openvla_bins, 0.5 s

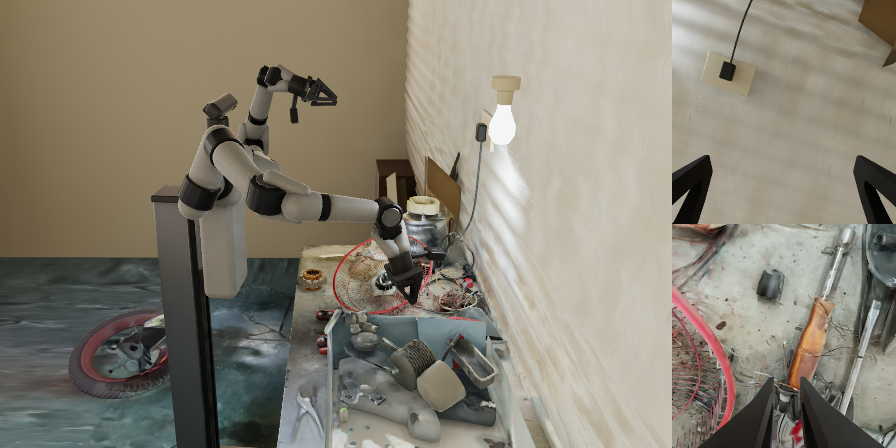R 188 185 1672, 29 87 39, 29 31 -90, 16. L -8 -369 2003, 93 37 1, 0 -4 100, 89. Camera 837, 0 -94 -34

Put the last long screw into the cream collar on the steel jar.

129 143 132 130 137 136 47 128 128 128 128 128 128 252
